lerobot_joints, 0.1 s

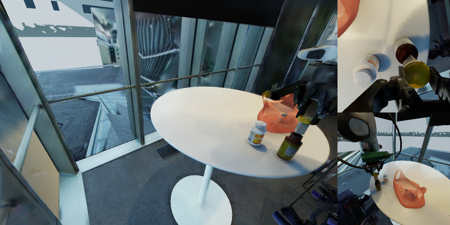R joints 41 -29 -43 -152 -23 125 -54, 383 -11 175, -2 2 -100, -94 34 2, 39. Camera 303 562 392, 74 -47 -49, -53 -85 2
{"j1.pos": 40.5, "j2.pos": -28.8, "j3.pos": -43.0, "j4.pos": -152.0, "j5.pos": -23.5, "j6.pos": 125.2, "j7.pos": -53.6, "grip.pos": 45}

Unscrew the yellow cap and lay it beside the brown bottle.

{"j1.pos": 39.4, "j2.pos": -29.6, "j3.pos": -41.9, "j4.pos": -152.7, "j5.pos": -25.1, "j6.pos": 125.5, "j7.pos": -52.1, "grip.pos": 0}
